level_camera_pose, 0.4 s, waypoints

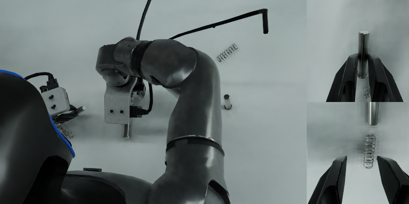R -222 669 289, -9 100 3, -99 -9 11, 37. L -361 660 255, 42 86 28, 23 19 -95, 12. Camera 708, -23 90 36, 97 25 0
R445667322491600503401491511037 L410665314542586528523519405012

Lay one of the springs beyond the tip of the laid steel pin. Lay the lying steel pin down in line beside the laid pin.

R453663319493599514401492509037 L415664310543576549567509427000
